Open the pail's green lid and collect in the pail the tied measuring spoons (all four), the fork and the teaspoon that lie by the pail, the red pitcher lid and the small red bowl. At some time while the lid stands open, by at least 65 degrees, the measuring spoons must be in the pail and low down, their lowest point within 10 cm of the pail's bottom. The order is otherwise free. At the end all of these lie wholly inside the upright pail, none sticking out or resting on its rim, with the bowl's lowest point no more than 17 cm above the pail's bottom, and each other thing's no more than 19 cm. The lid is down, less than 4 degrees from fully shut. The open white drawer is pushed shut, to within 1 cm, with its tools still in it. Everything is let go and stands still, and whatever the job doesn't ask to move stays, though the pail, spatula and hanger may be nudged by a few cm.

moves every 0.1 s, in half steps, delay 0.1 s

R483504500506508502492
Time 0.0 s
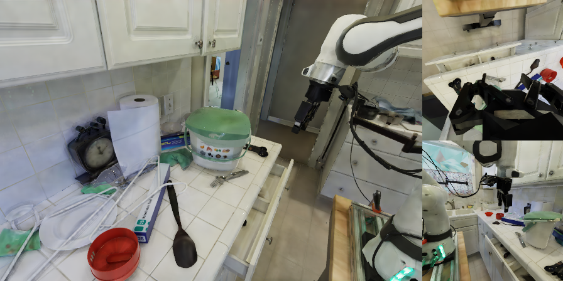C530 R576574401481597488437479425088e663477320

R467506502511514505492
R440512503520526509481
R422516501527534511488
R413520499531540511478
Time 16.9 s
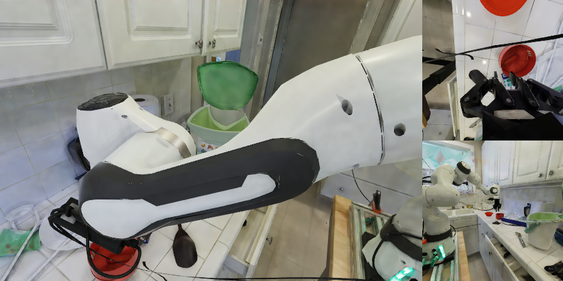C530 R460611324500600504406498535037e573512298

R489494478491500499500
R492496487494500498500
R496500495
hold
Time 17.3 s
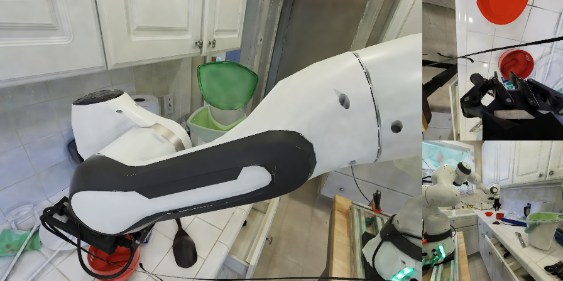C530 R459610321500600500406500535037e573512299

hold
hold
hold
hold
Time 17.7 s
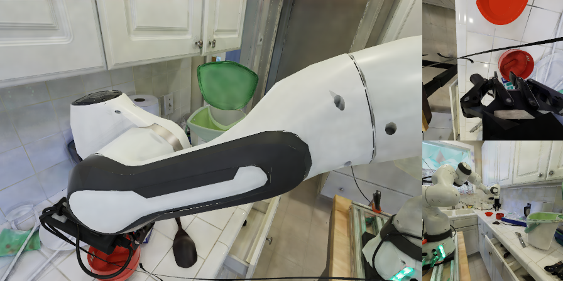C530 R458611321501600499407501536037e572513299

hold
R502520501
R501540503
R499564504
R497578508
R492580512
R489576512
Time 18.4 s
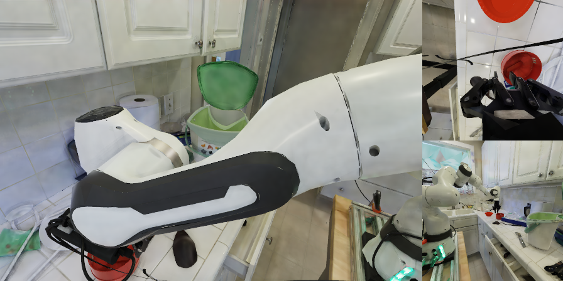C530 R460619321503600498407503536037e570516298

R488564511504498505500
R487556508503498507500
R486534507503498507500
R485518504503498507500
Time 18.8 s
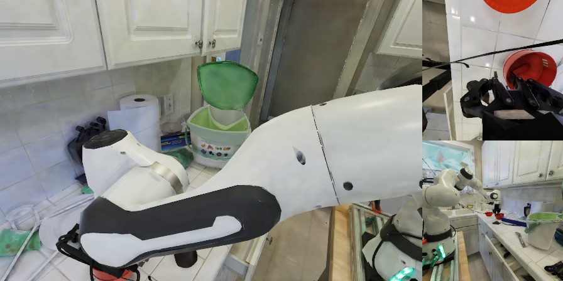C530 R460630322503600499406503535037e568521297

R485504504501500506463
R485498504501500506463
R487498505501500506467
R489500505501500506476
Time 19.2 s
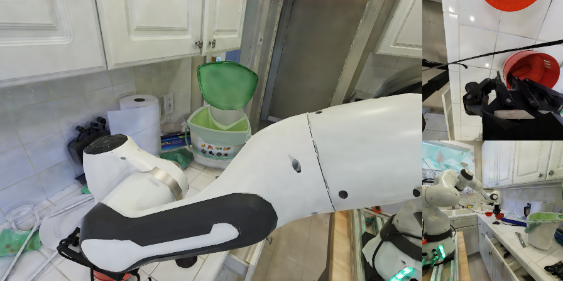C530 R460631322503600499406503535019e568523297

R492500504501500506486
R496502502501500503495
R501504503502500501495
R502502501500500500495
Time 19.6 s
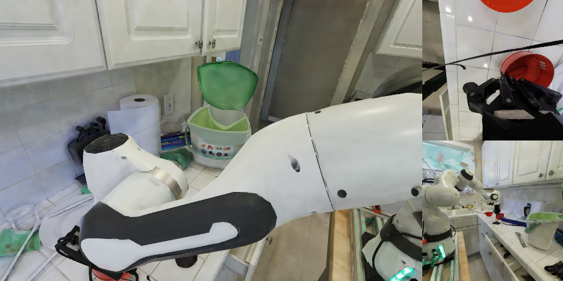C530 R458630322501600500406501535005e568522297

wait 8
R503480502
R503456502
R505420503
R507384504
R514354505
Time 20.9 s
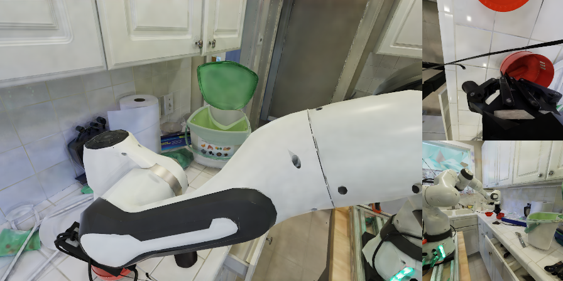C530 R457626324499600500406499535005e569520298

R519338503
R525336505
R528342509
R526368508502498494495
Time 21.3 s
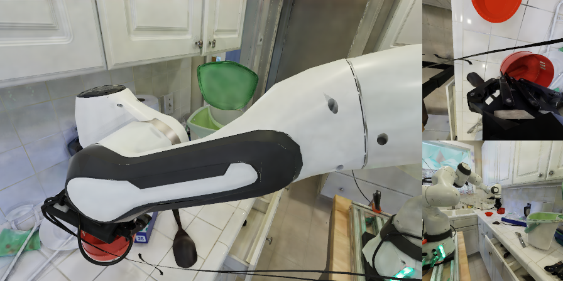C530 R457604325498600498406499535005e572513298

R524392507503500495495
R521430505504500493495
R519456503504500493495
R518474502506500492495
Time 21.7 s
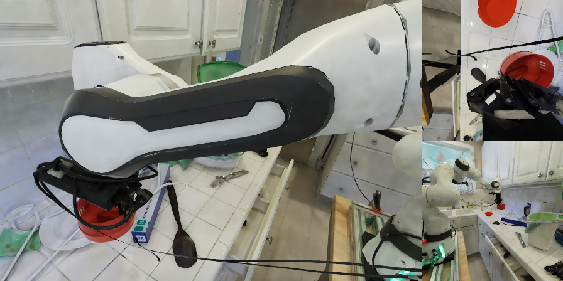C530 R458593325497600497406499535005e575508300

R515480503507500493495
R515480503507500493495
R513478502506500494495
R511480502505500496495
